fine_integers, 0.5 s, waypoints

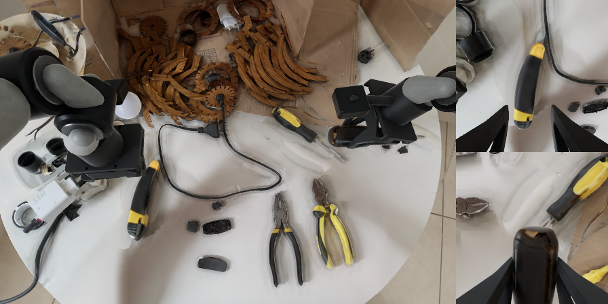R 543 -130 64, -4 42 -91, 99 12 1, 37. L 465 242 95, 0 -12 -99, 4 -99 12, 39. Camera 280 79 603, 39 1 -92, 1 -100 -1
54297,-13025,6429,-18502,-20900,-4237,3667,46492,24173,9505,30191,541,25,3900

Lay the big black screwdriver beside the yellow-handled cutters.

47629,-15640,6296,-11262,-25041,-2537,0,46486,24175,9499,30188,541,33,3956
